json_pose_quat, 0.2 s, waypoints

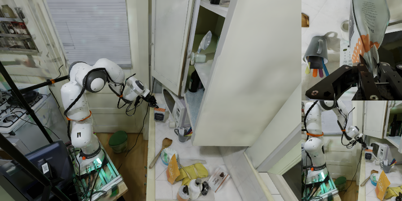R 587 17 205, 48 -47 -74, 70 71 1, 16. Camera -10 -688 1025, 46 62 -63, 80 -60 0
{"arm": {"position": [0.587, 0.017, 0.205], "rotation": [0.335, 0.356, 0.862, -0.133], "gripper": 0.016}}

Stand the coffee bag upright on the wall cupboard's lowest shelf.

{"arm": {"position": [0.581, 0.007, 0.218], "rotation": [0.334, 0.354, 0.862, -0.141], "gripper": 0.000}}
